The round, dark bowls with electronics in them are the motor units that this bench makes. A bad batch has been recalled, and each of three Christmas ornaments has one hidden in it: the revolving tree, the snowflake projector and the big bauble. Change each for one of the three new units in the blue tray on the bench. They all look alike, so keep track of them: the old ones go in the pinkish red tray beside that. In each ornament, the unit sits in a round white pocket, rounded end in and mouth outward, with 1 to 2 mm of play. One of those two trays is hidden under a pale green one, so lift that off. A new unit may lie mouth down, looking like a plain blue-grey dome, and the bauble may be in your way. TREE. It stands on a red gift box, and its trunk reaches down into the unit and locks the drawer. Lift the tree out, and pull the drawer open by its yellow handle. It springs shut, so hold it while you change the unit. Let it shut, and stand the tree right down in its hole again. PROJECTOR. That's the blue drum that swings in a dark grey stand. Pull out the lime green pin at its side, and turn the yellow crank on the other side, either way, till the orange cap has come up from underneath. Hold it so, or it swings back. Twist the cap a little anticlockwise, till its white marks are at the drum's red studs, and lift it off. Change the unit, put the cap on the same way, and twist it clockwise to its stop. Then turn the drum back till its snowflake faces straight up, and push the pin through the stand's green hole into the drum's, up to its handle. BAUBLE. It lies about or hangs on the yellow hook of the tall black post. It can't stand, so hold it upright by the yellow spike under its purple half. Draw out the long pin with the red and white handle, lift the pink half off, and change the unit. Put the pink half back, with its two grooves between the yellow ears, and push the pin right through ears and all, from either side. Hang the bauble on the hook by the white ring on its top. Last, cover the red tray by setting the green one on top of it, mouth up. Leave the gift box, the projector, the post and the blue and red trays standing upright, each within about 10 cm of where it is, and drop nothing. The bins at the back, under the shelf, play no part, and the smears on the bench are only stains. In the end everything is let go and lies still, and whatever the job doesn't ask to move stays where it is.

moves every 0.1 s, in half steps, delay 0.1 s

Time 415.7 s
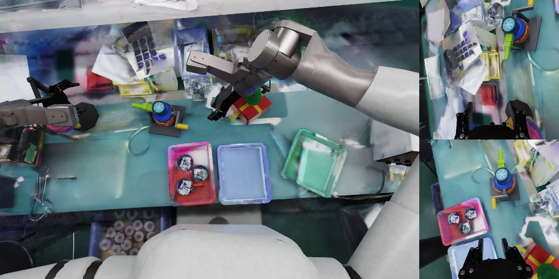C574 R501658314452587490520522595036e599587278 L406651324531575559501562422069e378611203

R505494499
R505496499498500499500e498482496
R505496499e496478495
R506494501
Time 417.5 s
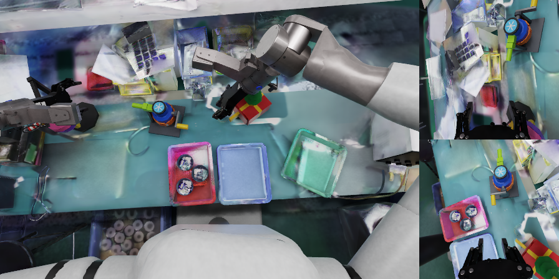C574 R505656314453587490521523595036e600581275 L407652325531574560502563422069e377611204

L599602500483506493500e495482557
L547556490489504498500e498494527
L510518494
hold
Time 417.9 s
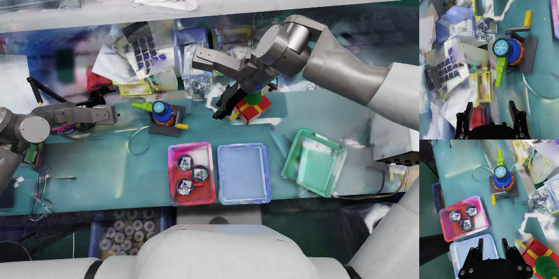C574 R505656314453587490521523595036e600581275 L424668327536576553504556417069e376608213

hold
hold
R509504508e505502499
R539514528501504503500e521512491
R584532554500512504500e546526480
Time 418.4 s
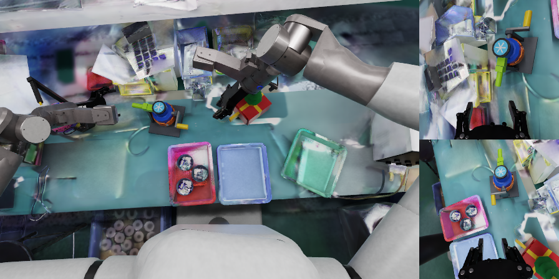C574 R505656314453587489521523595036e600581275 L424668327536576553504556417069e376608213

R633554566501516503500e565540468
R674576559500516500500e574548455
R706596536495516497500e579552444
R728612501489516491500e575552435
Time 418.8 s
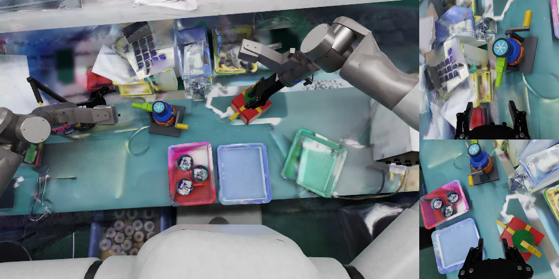C574 R534667326450587494528522594036e613589267 L424668327536576553503556417069e376608213

R733618462485514486500e570550427
R717612429482510487500e561546427
R687598412479508488500e546538432
R645574413481506489500e534528446
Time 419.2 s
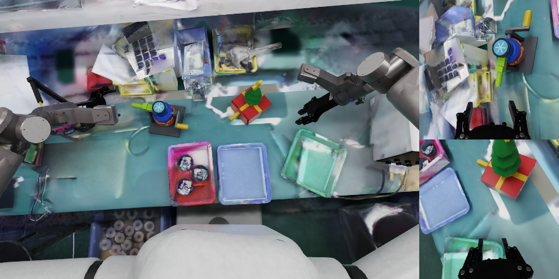C574 R579689318458590488536528589036e626598254 L424668327536576553503556417069e376608213

R585544441488504493500e520516465
R533518475e508506486
R508506493
hold
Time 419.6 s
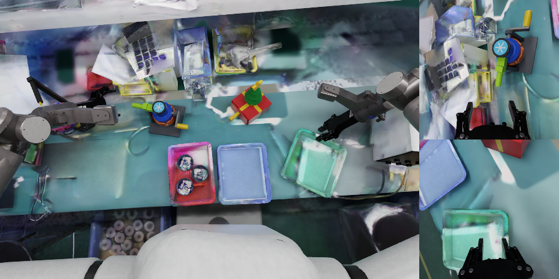C574 R594697308461591483539533586036e630601248 L424668327536576553503556417069e376608213

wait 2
R519518499e497506505
R549548499495504497500e494516515
R557556494493506496500e493520517
R530534492495504497500e495512509
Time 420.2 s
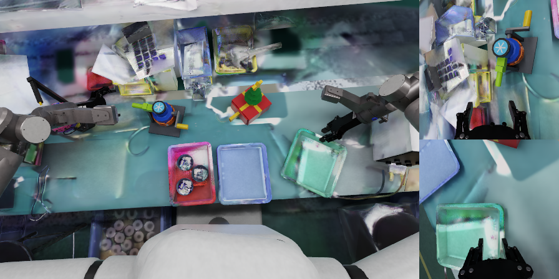C574 R600702308462591482540534585036e630602249 L424668327536576553503556417069e376608213

R506510497
hold
hold
hold
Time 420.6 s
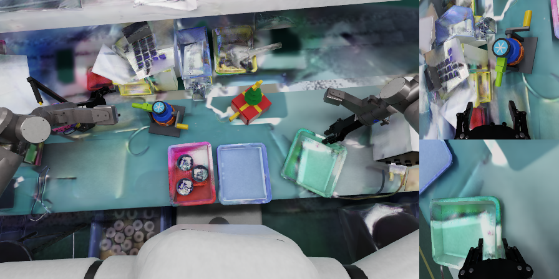C574 R603705308462591481542535584036e629604250 L424668327536576553503556417069e376608213

hold
R498508499
R500514500
R500516500
R499510502
R499510502
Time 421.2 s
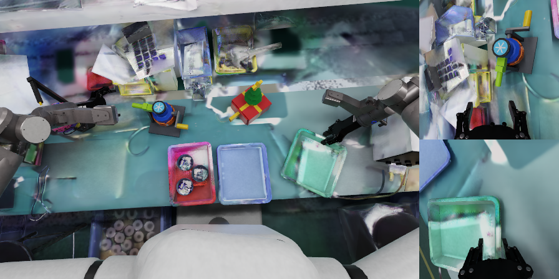C574 R603707307462591481542535584036e629605251 L424668327536576553503556417069e376608213

R501510503
R500512500
R500510500
R499508502
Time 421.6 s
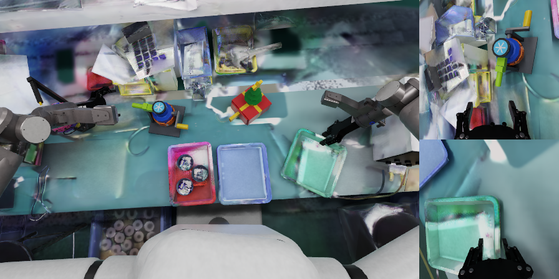C574 R603709307462591481542535584036e628605252 L424668327536576553503556417069e376608213

R501508503
R499508502
R500508500
R499506502
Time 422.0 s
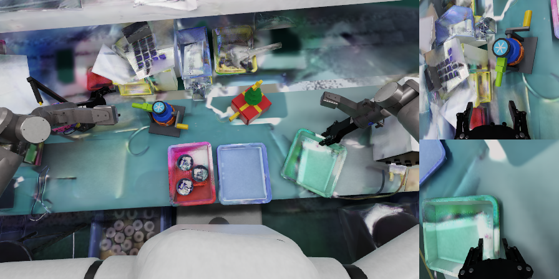C574 R603711307462591481542535584036e628606252 L424668327536576553503556417069e376608213

R501506503
R499508502
R499508502
R499506502
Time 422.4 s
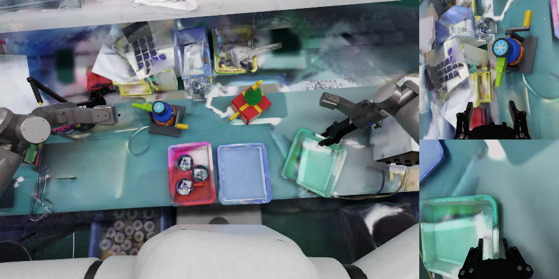C574 R603712307462591481542535584036e627607253 L424668327536576553503556417069e376608213

R501506503
R499508502
R500506500
R500502500500498500464
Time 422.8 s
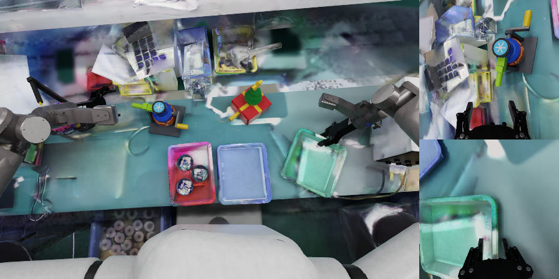C574 R603713307462591481542535584036e627607254 L424668327536576553503556417069e376608213

R501500503500498500464
R499500502500500500476e503508495
R500500500500500500495e504508493
hold
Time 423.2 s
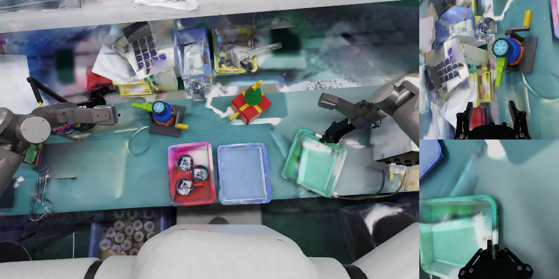C574 R602713308463591480541535584004e627608254 L424668327536576553503556417069e376608213

hold
hold
hold
hold
hold
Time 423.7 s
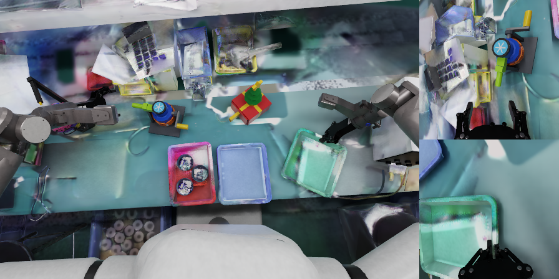C574 R602713308462591481541535584004e627608253 L424668327536576553503556417069e376608213

hold
R500470500
R500440500
R487410506
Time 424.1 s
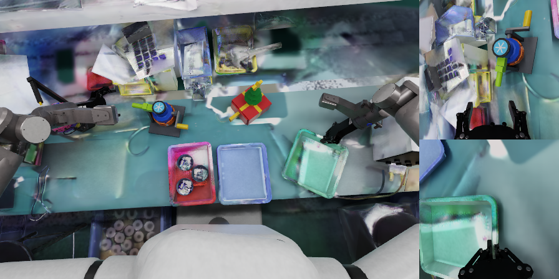C574 R603710307463590479541536584004e628607252 L424668327536576553503556417069e376608213

R478394506
R455394506504494500497
R439400506506488501497
R421412500503484502497
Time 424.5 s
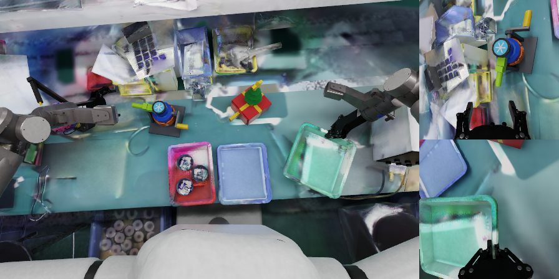C574 R597691306464591479540536585004e631601246 L424668327536576553503556417069e376608213

R417420500503484502497
R410426499503482502497
R410426499503484499497e480452526
R445454498503490499497e484462519
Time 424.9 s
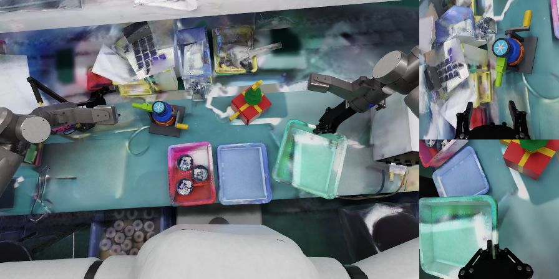C574 R580676305465590476530536588004e630596247 L424668327536576553503556417069e376608213

R486482504
hold
hold
hold
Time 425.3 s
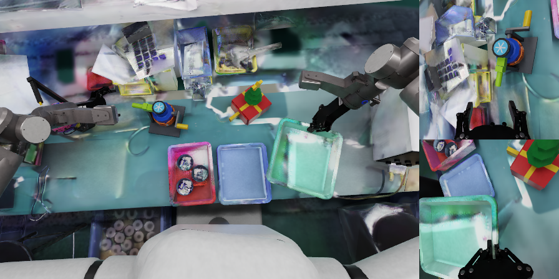C574 R576672305466591476528534590004e628592250 L424668327536576553503556417069e376608213

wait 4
R493500505e495498509
R474502517501496498497e484494528
R448508530500492496497e467490553
R415514539501490494497e447488576
R385522539501486494497e428492588
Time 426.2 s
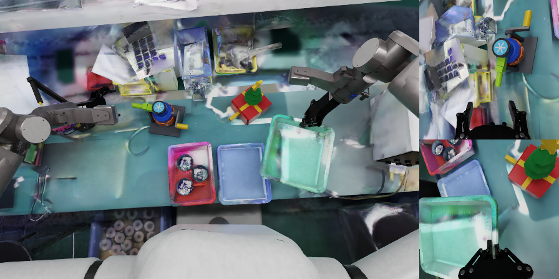C574 R568673310468592476525533591004e623591257 L424668327536576553503556417069e376608213

R357530530500482496497e412500595
R336538516501480498497e397512593
R322542496500480500497e388520585
R318544475496480502497e385528574
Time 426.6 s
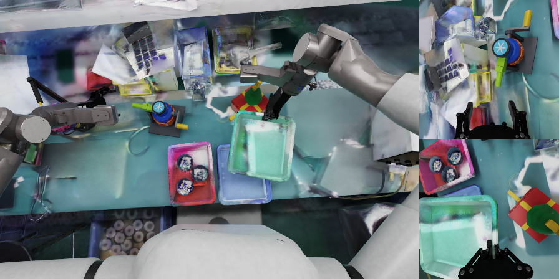C574 R538679316473593474516531594004e605591274 L424668327536576553503556417069e376608213

R328540458494482503497e390534558
R351534450494484503497e403534543
R384524453495488504497e425528526
R430516466495492504497e455518513
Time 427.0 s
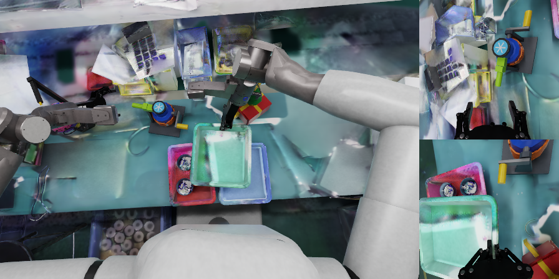C574 R506686309474591469504533594004e585596285 L424668327536576553503556417069e376608213

R472508484e483508506
R495502497
hold
hold
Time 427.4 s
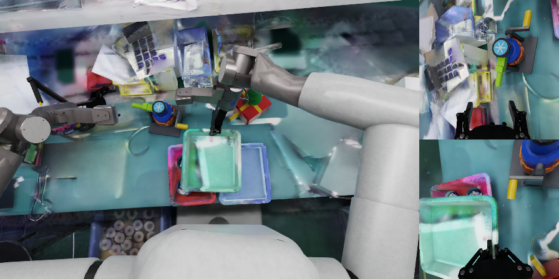C574 R500687306474591467502535594004e580598287 L424668327536576553503556417069e376608213

hold
R488500497
R476502498500498500497
R468502495500496500497
R468502495500496500497
R470502496500496500497
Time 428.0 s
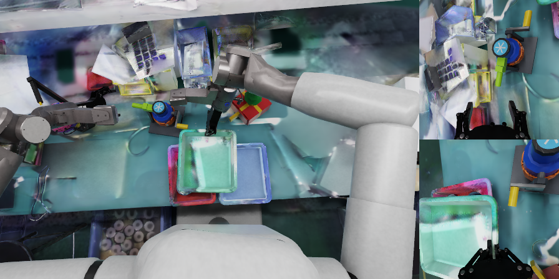C574 R496687306474591466500535594004e576599288 L424668327536576553503556417069e376608213

R470502496500496500497
R470502496500496500497
R470500496500494500497
R472506493
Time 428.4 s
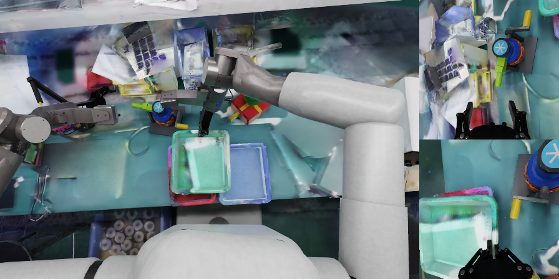C574 R490687305475591466497535594004e570599289 L424668327536576553503556417069e376608213

R476512490500496500497
R477516489500494500497
R477514489
R478514490500496500497
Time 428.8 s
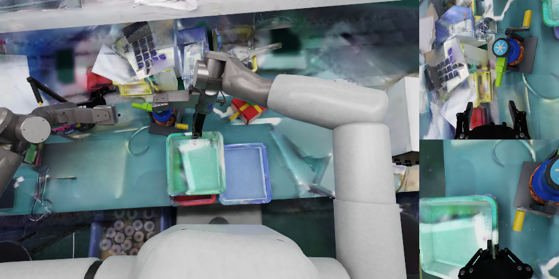C574 R485689303476591465494535594004e565601289 L424668327536576553503556417069e376608213

R480512491
R482512492500496500497
R486510492
R488510493500496500497e488520500
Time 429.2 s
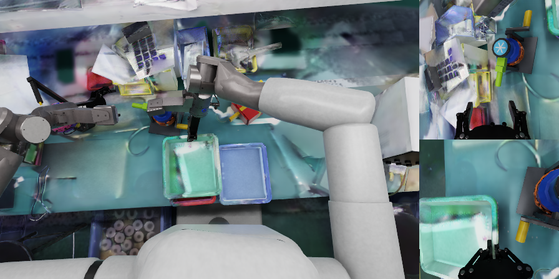C574 R481691302477591464492535593004e562603289 L424668327536576553503556417069e376608213

R493508496e496520500
R493508492
R498508492
R500510493
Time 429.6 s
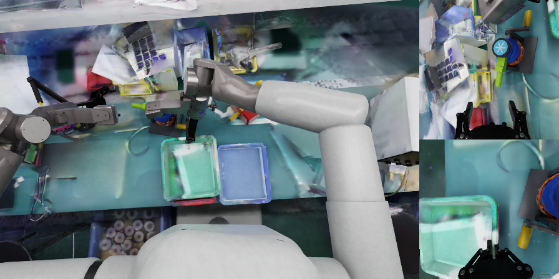C574 R479693301478591464490535593004e561605289 L424668327536576553503556417069e376608213

R500510493
R500510493
R501508494
R500506496
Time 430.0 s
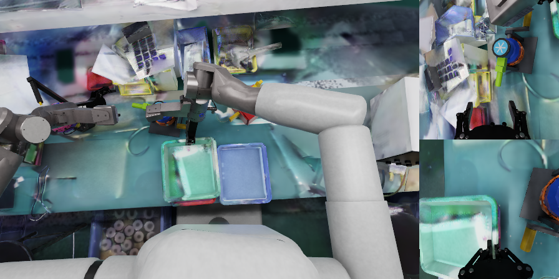C574 R479695300478591464490534593004e561607289 L424668327536576553503556417069e376608213

R500506496e504518500
R499506495e504518500
R498506492
R500506496
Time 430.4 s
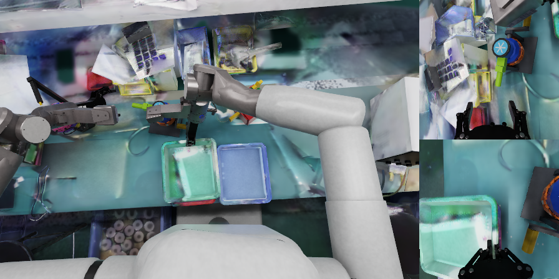C574 R479696299478591464490535593004e562609289 L424668327536576553503556417069e376608213

R502508497
R500508496
R500506496
R500506496
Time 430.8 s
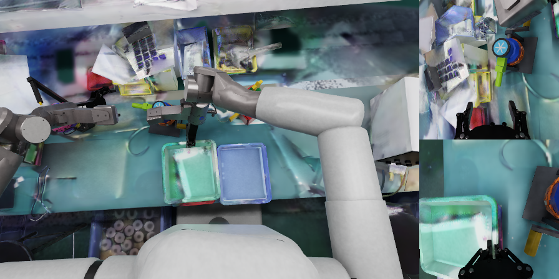C574 R479697298478591464490535593004e562610289 L424668327536576553503556417069e376608213

R500506496
R500506496
R501504498500500500527
R501502498500500500527
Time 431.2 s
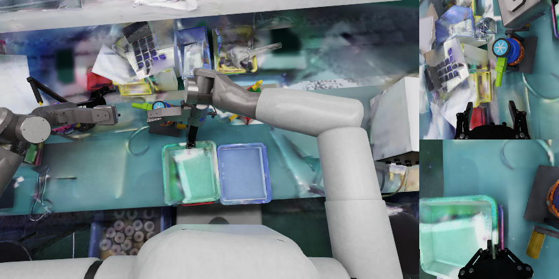C574 R479698297478591464490535593006e562610289 L424668327536576553503556417069e376608213

R500500500500500500521
R500500500500500500506
hold
hold
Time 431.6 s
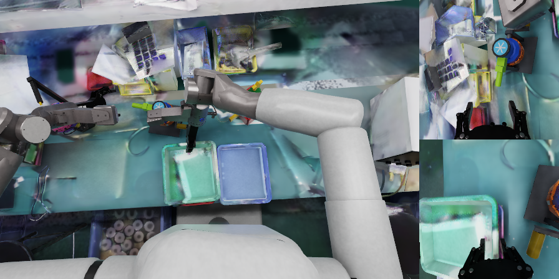C574 R479698297478591464490535593030e562610289 L424668327536576553503556417069e376608213

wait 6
R507474511
R513446521
R511424525
R505418515
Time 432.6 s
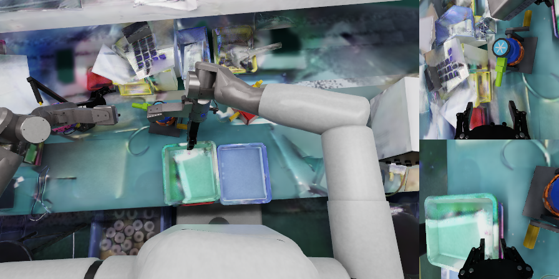C574 R481692299478590463490535593030e563606289 L424668327536576553503556417069e376608213

R505418512
R506418517
R509418521
R509418521
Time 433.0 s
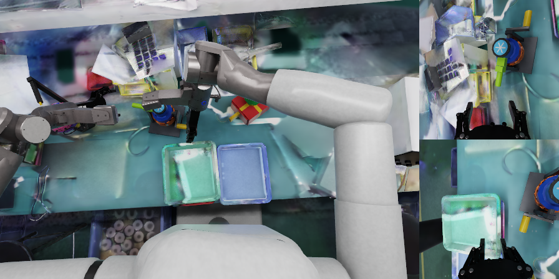C574 R482676301478590463490536593030e565597288 L424668327536576553503556417069e376608213

R504450516e498456492
R501482510e496474495
R504500505
hold
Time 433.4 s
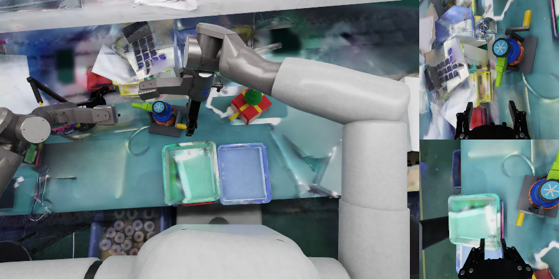C574 R483668303478590464490535593030e565590287 L424668327536576553503556417069e376608213

hold
hold
hold
hold
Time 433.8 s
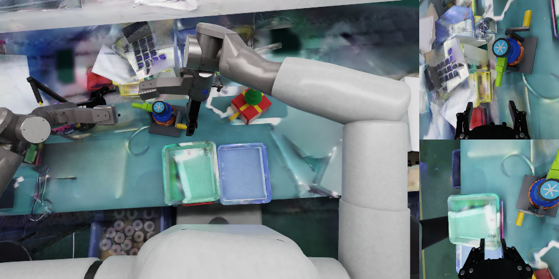C574 R483668304478591464490535593030e565590287 L424668327536576554503556417069e376608213

hold
hold
hold
hold
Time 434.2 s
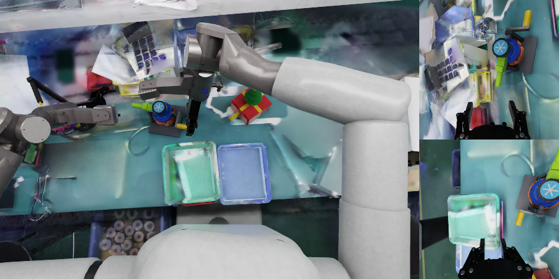C574 R483668304478591464490535593030e565590287 L424668327536576554503556417069e376608213

hold
hold
hold
hold
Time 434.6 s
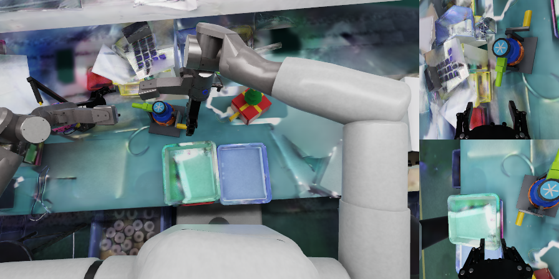C574 R483668304478591464490535593030e565590287 L424668327536576554503556417069e376608213

done
